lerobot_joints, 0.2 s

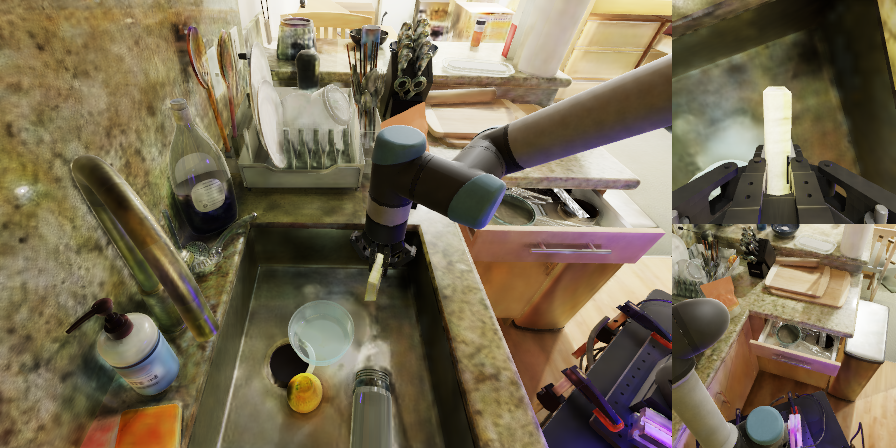R joints -165 -66 109 -133 -90 71, 505 275 -21, 0 -1 -100, -82 -57 0, 11. Camera 209 609 502, 59 -44 -68, -58 -81 2
{"j1.pos": -164.8, "j2.pos": -65.7, "j3.pos": 109.0, "j4.pos": -133.2, "j5.pos": -90.2, "j6.pos": 70.7, "grip.pos": 13}

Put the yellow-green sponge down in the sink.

{"j1.pos": -164.7, "j2.pos": -59.6, "j3.pos": 110.9, "j4.pos": -141.2, "j5.pos": -90.2, "j6.pos": 71.0, "grip.pos": 0}
